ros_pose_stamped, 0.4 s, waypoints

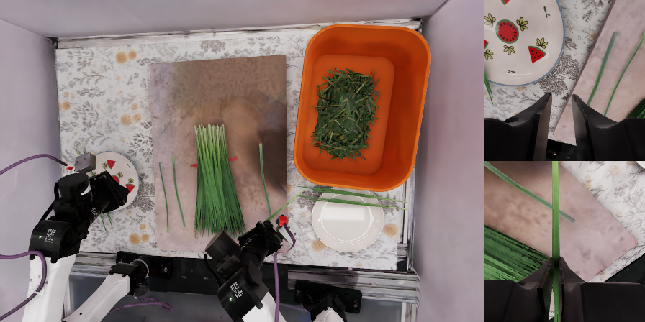R 231 -85 128, 37 -24 -90, -68 -73 -9, 7. L 284 326 137, 31 17 -94, 43 -90 -2, 21. Camera 477 -119 872, -10 14 -99, 9 -98 -15
right_pose: {position: {x: 0.2307, y: -0.0850, z: 0.1285}, orientation: {x: 0.904, y: -0.363, z: 0.221, w: 0.042}}
right_gripper: {position: 0.0069}
left_pose: {position: {x: 0.2844, y: 0.3257, z: 0.1366}, orientation: {x: -0.959, y: -0.218, z: -0.173, w: 0.049}}
left_gripper: {position: 0.0208}

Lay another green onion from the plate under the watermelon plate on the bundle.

right_pose: {position: {x: 0.2931, y: 0.0263, z: 0.1342}, orientation: {x: 0.975, y: -0.051, z: 0.215, w: -0.011}}
right_gripper: {position: 0.0053}
left_pose: {position: {x: 0.2700, y: 0.4555, z: 0.1313}, orientation: {x: -0.955, y: -0.211, z: -0.203, w: 0.055}}
left_gripper: {position: 0.0218}
